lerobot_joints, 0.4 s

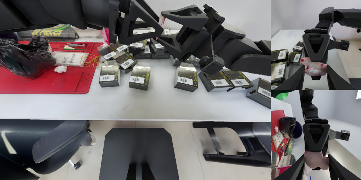R joints -75 54 90 -123 8 -19 -21, 430 -34 203, 1 97 25, 1 -25 97, 40. L joints 94 -44 -90 121 94 -14 -16, 431 -20 206, 0 -97 -26, -100 0 0, 39. Torso joints 140. Base. Camera 220 24 299, 49 0 -87, 0 -100 0
{"right_j1.pos": -75.2, "right_j2.pos": 54.0, "right_j3.pos": 90.2, "right_j4.pos": -123.2, "right_j5.pos": 8.3, "right_j6.pos": -18.6, "right_j7.pos": -20.7, "right_grip.pos": 40, "left_j1.pos": 94.4, "left_j2.pos": -44.4, "left_j3.pos": -90.3, "left_j4.pos": 120.8, "left_j5.pos": 94.4, "left_j6.pos": -13.7, "left_j7.pos": -15.9, "left_grip.pos": 39, "t1.pos": 140.0, "forward.pos": 0.0, "left.pos": 0.0, "turn_left.pos": 0.0}

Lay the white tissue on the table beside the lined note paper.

{"right_j1.pos": -75.3, "right_j2.pos": 54.0, "right_j3.pos": 90.2, "right_j4.pos": -123.6, "right_j5.pos": 8.2, "right_j6.pos": -18.6, "right_j7.pos": -20.5, "right_grip.pos": 36, "left_j1.pos": 94.4, "left_j2.pos": -44.4, "left_j3.pos": -90.3, "left_j4.pos": 120.8, "left_j5.pos": 94.4, "left_j6.pos": -13.7, "left_j7.pos": -15.9, "left_grip.pos": 65, "t1.pos": 140.0, "forward.pos": 0.0, "left.pos": 0.0, "turn_left.pos": 0.0}
